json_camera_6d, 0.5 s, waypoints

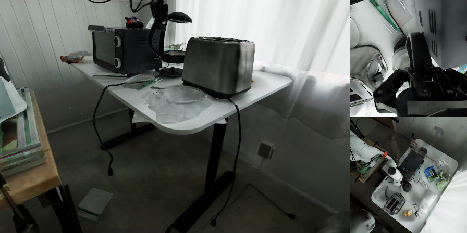R -60 -391 746, 12 77 63, -45 -53 72, 37. Camera 236, 2 -87 -49
{"arm": {"position": [-0.060, -0.391, 0.746], "rotation": [-0.888, 0.365, -0.280, -0.445, -0.530, 0.722], "gripper": 0.037}}

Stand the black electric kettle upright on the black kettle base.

{"arm": {"position": [-0.058, -0.393, 0.750], "rotation": [-0.887, 0.361, -0.288, -0.449, -0.531, 0.719], "gripper": 0.000}}
